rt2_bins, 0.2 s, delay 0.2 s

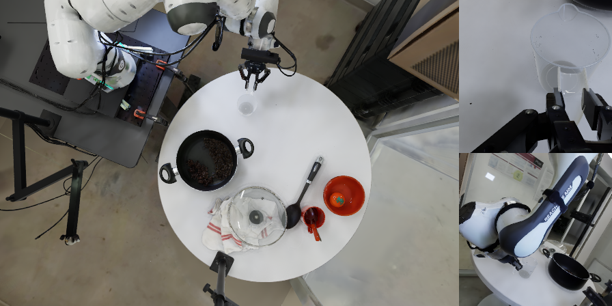R 477 152 74, 16 -78 -61, -98 -18 -2, 24. Camera 517 -188 1333, -2 5 -100, 93 37 0

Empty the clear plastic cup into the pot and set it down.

0 128 128 128 128 128 128 255
